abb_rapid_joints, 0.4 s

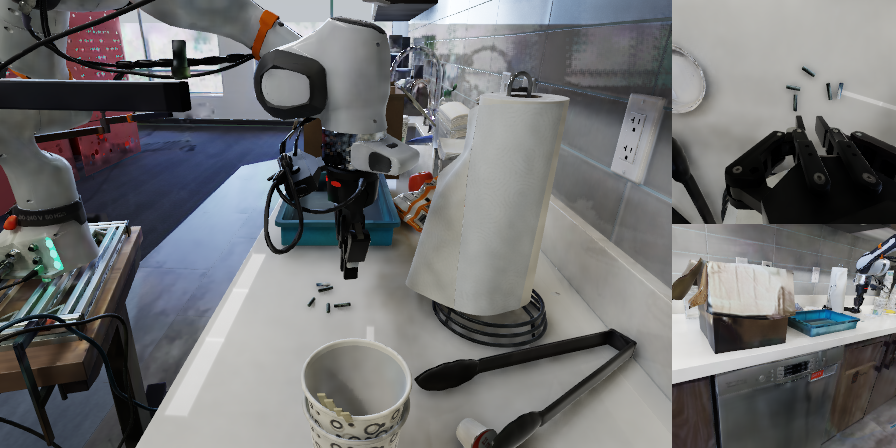R joints -45 33 8 -91 -4 123 -32, 545 -422 63, -1 2 -100, 7 100 1, 21. Camera 383 -968 380, 23 89 -39, 97 -25 0
MoveAbsJ [-44.8,33.5,8.3,-90.7,-4.3,123.4,-31.8], vmax, fine, tool0;
g_MoveTo 21.0;

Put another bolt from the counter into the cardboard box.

MoveAbsJ [-45.5,35.9,8.3,-89.4,-4.4,125.7,-33.6], vmax, fine, tool0;
g_MoveTo 20.3;
